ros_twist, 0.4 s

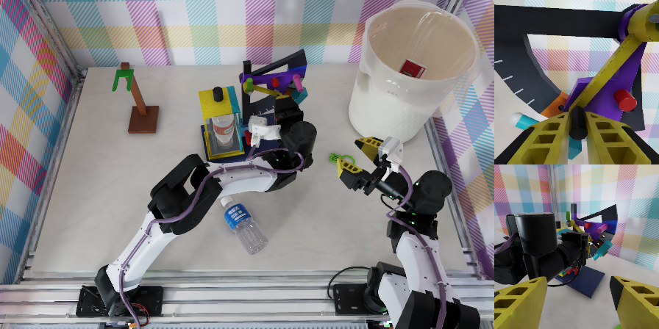R 269 -232 242, 69 72 4, 72 -70 0, 62. L 452 -90 201, 98 20 -1, 0 5 100, 14. Camera -166 -6 948, 50 1 -87, -1 -100 -1

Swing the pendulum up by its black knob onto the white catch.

right_twist: {linear: {x: 0.000, y: 0.000, z: 0.000}, angular: {x: 0.00, y: 0.00, z: 0.00}}
right_gripper: {position: 0.063}
left_twist: {linear: {x: 0.008, y: -0.013, z: 0.040}, angular: {x: -0.09, y: -0.03, z: 0.00}}
left_gripper: {position: 0.000}
